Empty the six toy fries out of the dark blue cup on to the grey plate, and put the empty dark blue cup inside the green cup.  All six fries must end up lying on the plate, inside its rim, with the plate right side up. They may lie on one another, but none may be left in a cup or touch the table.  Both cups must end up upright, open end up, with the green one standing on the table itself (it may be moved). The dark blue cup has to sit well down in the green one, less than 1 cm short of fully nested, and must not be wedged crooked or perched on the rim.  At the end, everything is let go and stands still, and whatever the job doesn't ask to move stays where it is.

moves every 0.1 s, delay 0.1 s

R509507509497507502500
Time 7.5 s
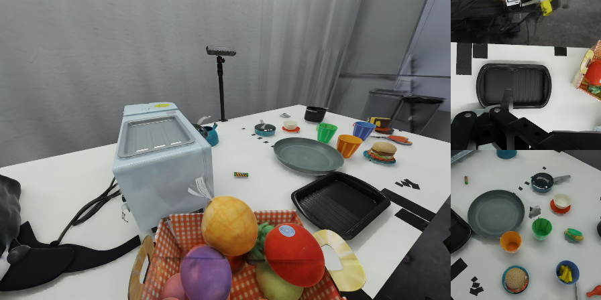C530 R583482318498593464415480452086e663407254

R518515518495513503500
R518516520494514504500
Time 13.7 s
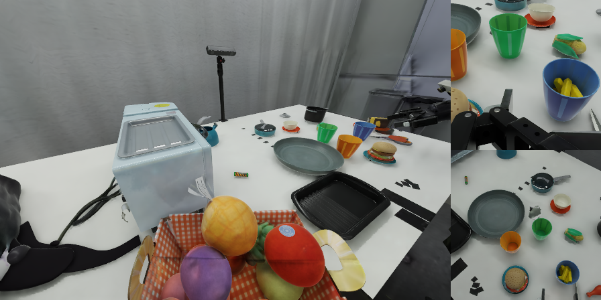C530 R670563408421543543547498588086e672444320

R506502510499503502500
R505501510499503502500
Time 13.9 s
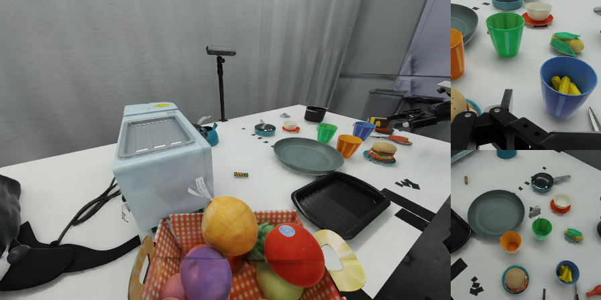C530 R671563409421543544548499588086e672444320

R505500509499503502500
R504500509
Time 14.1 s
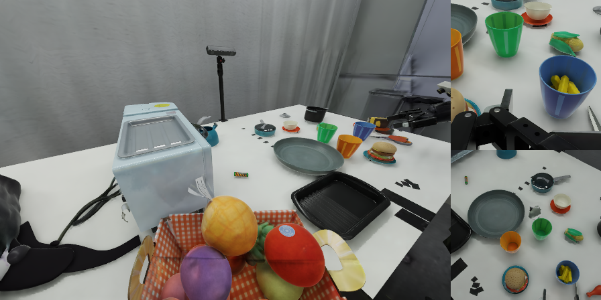C530 R671564409421543544548499587086e672445320

R504500507
R503500505
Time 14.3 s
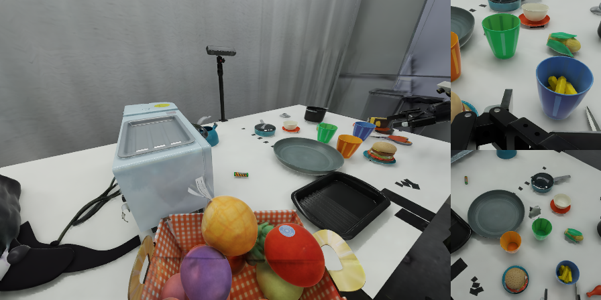C530 R672563410421542545550500587086e673445320

R502501503
R500501501
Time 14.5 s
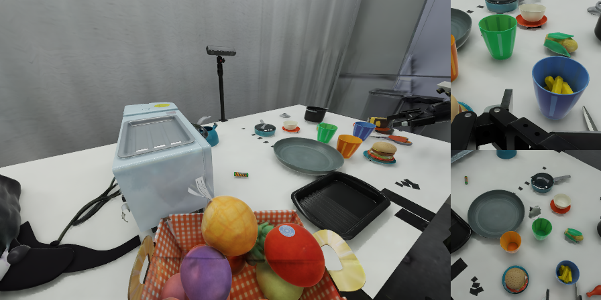C530 R672563411421542545550500586086e674445321

hold
hold
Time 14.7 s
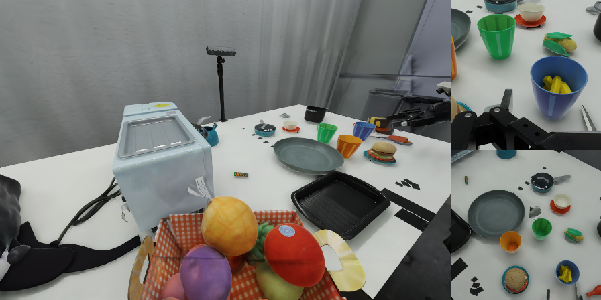C530 R672564411421542546550501586086e674446321

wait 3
R494508509
R488517519
R480522525
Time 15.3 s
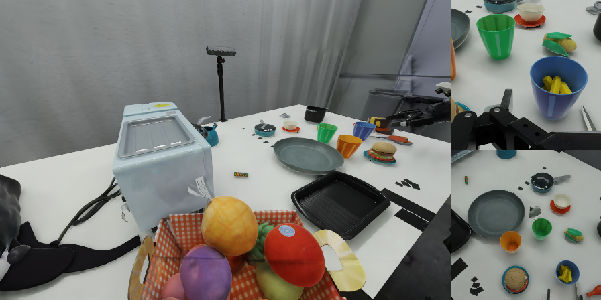C530 R672564412422542546551500586086e674446321

R476525526
R478522522
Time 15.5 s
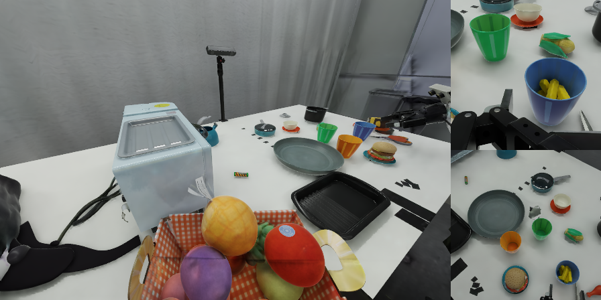C530 R669567416422541546551500586086e673449323

R480517518
R483512514
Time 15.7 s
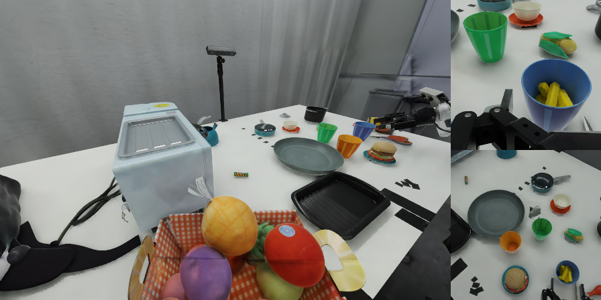C530 R665570419421541546551501586086e672452324

R485508511
R487506509
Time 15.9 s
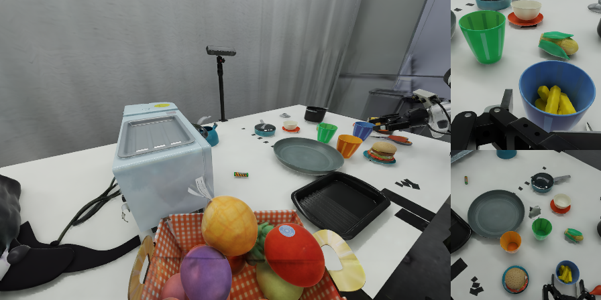C530 R663571421421541546551501586086e671453325

R489505507
R491505506
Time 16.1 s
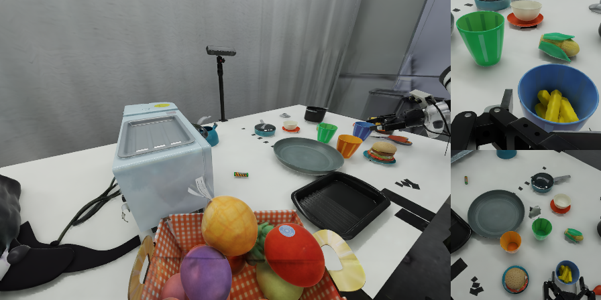C530 R661572422421541546551501586086e671454326

R491505505
R491505505
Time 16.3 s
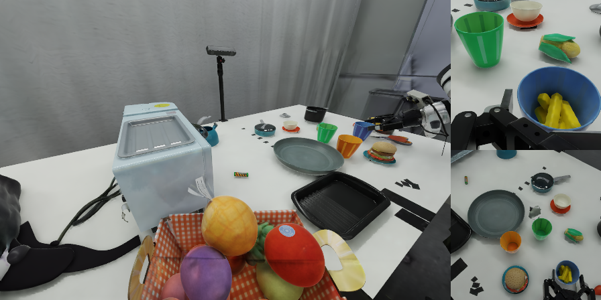C530 R660572423421541546551501586086e670455326

R490505505
R493504504
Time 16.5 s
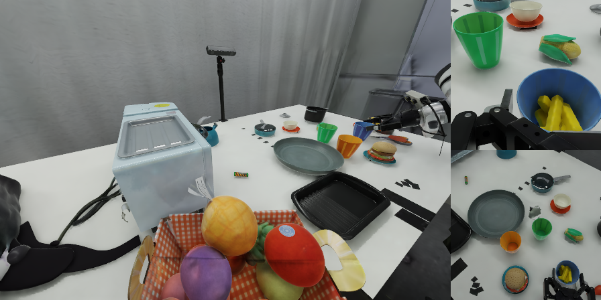C530 R659573423421541546551501586086e670455326

R495503502
R497502501
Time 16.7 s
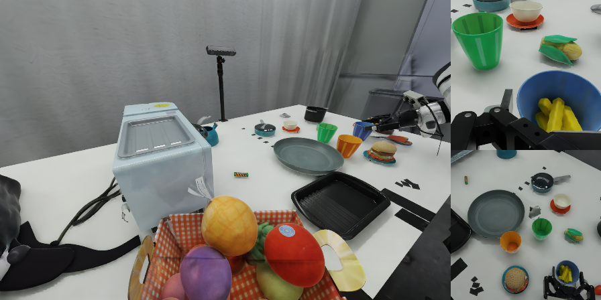C530 R658573424421541546551501586086e669455326

R498502501
R498502501
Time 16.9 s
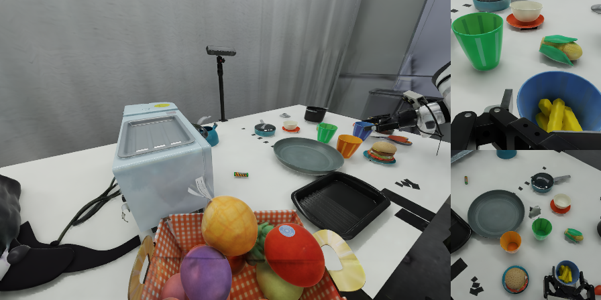C530 R657573424421541546551501586086e669455326

R498502501
R498502500
R499502500
hold
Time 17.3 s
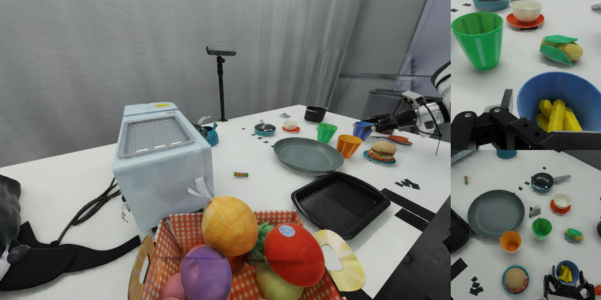C530 R657573424421542546551501586086e669455327

hold
R502500500
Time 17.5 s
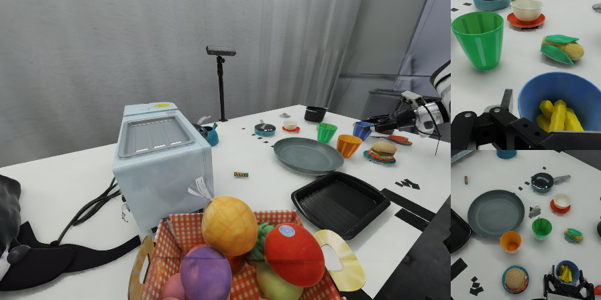C530 R657574424421542546550501586086e669456327

hold
hold
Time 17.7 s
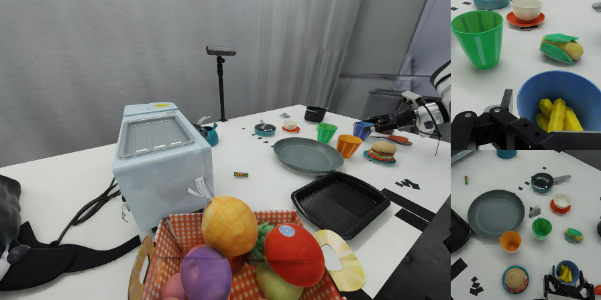C530 R657574424422542546550501586086e669456327

hold
hold
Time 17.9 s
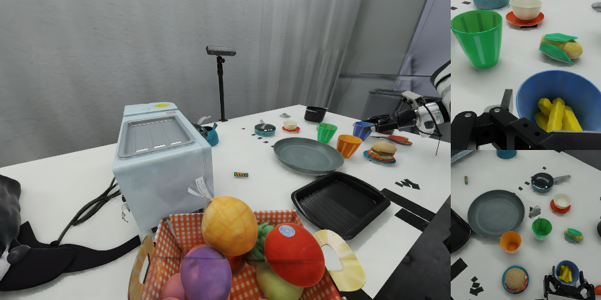C530 R657574424422542546550500586086e669456327

hold
R500499499500499500460
R500499499500499500460
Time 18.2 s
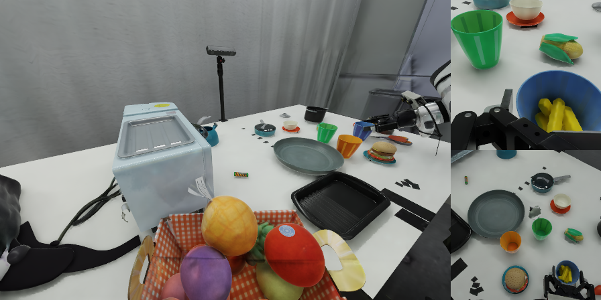C530 R657574424422542546550500586084e668456327

R500499499500499500460
R499500499500499500460
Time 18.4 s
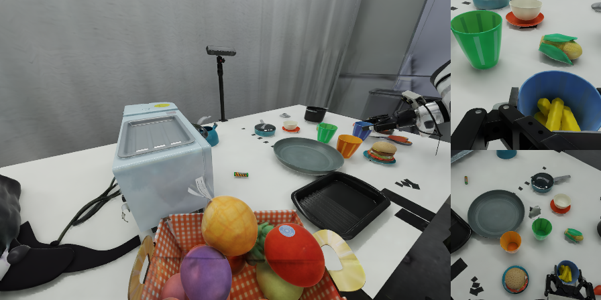C530 R657574424422542546550500586074e668456327

R499501498500499500460
R499501498500499500460
